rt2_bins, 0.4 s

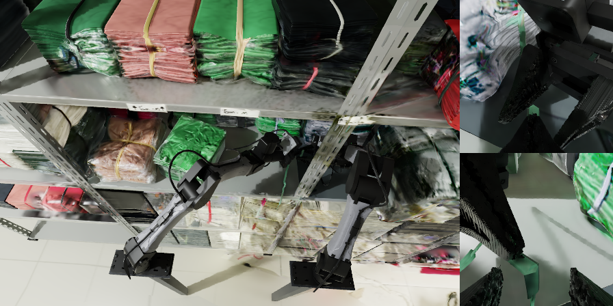R 456 -271 71, 32 88 -34, 94 -35 -1, 50. L 445 -252 103, 35 -90 -27, -93 -37 2, 2. Camera -147 1 954, 55 3 -83, 6 -100 1

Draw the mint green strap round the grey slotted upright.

0 128 127 126 128 128 128 255 128 129 130 127 127 128 255
